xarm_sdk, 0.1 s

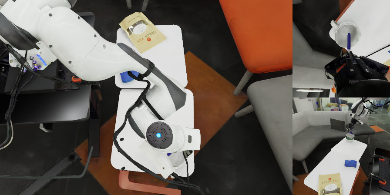R 551 -439 162, 30 22 -93, -58 82 1, 10. Camera 400 -722 1098, 3 45 -89, 100 -7 0
arm.set_servo_cartesian([551.1, -438.9, 162.0, 179.6, 21.5, -144.9])
arm.set_gripper_position(99)

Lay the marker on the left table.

arm.set_servo_cartesian([552.3, -437.4, 160.4, 180.0, 21.6, -144.4])
arm.set_gripper_position(0)
